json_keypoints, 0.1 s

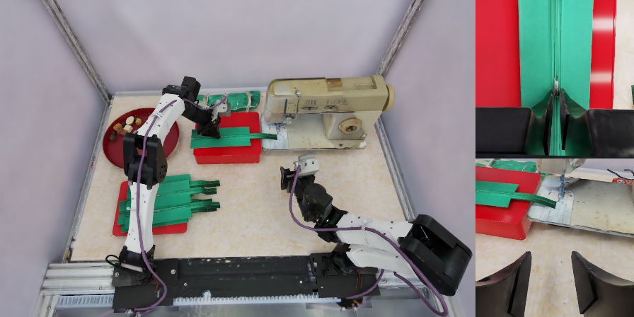R 278 -164 137, 98 17 -10, 17 -99 1, 49. L 457 71 92, -6 -72 -69, -100 4 5, 8. Camera -168 6 954, 51 0 -86, -4 -100 -2
{"right": {"points": [160.6, -184.5, 148.9, 272.4, -130.1, 137.2, 284.3, -198.3, 137.6]}, "left": {"points": [464.6, 157.5, 174.8, 443.6, 71.5, 92.5, 471.4, 70.5, 91.3]}}

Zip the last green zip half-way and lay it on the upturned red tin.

{"right": {"points": [160.6, -184.5, 148.9, 272.4, -129.7, 137.2, 284.3, -198.7, 137.5]}, "left": {"points": [465.9, 157.3, 176.4, 449.6, 71.2, 93.8, 469.6, 70.4, 93.1]}}
